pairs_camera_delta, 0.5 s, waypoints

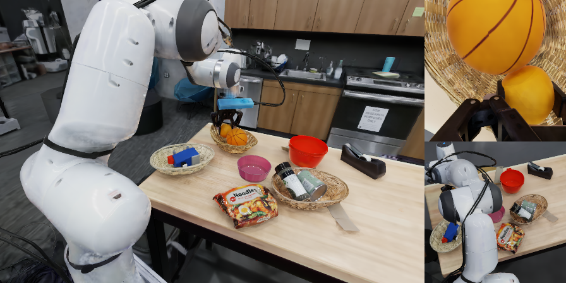R 59 -43 980, -3 88 48, -98 7 -19, 51. Camera 497, 2 -87 -49

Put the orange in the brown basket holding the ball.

position x=+0 y=+11 z=+8 rotation rx=+0.5 ry=+0.3 rz=-0.5 grip=+17
